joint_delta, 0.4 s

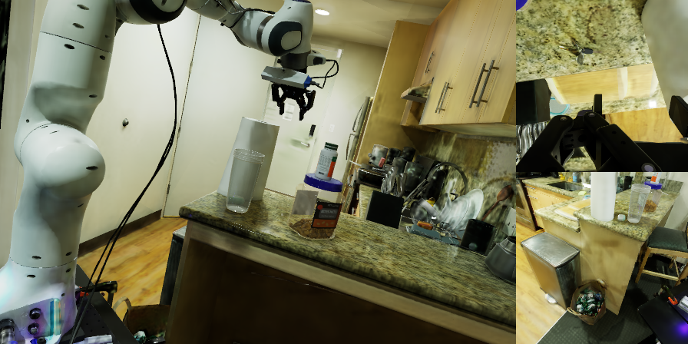R joints -2 3 5 -94 10 125 -19, 692 70 330, 47 18 -86, -30 95 3, 67. Camera -200 -668 344, 72 67 -19, 69 -69 22

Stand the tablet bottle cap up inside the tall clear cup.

R476500473524465427535504
